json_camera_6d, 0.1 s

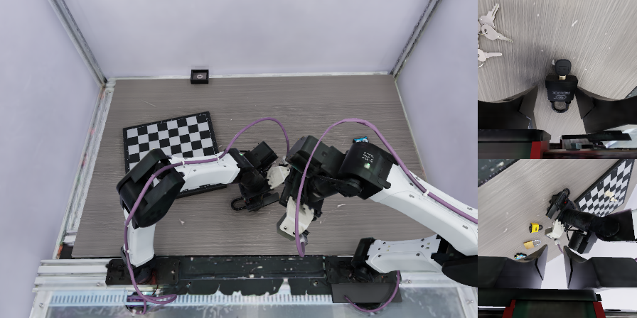R 130 64 761, -35 34 87, -86 -48 -16, 34. L 47 117 1004, 36 38 85, 27 83 -49, 75. Camera 953, -3 -49 -87
{"right": {"position": [0.130, 0.064, 0.761], "rotation": [-0.369, 0.808, -0.460, -0.860, -0.484, -0.160], "gripper": 0.034}, "left": {"position": [0.047, 0.117, 1.004], "rotation": [0.894, -0.402, -0.199, 0.265, 0.831, -0.489], "gripper": 0.075}}

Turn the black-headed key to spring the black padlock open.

{"right": {"position": [0.130, 0.064, 0.761], "rotation": [-0.369, 0.808, -0.460, -0.860, -0.484, -0.161], "gripper": 0.035}, "left": {"position": [0.045, 0.118, 1.004], "rotation": [0.897, -0.399, -0.191, 0.264, 0.829, -0.493], "gripper": 0.075}}
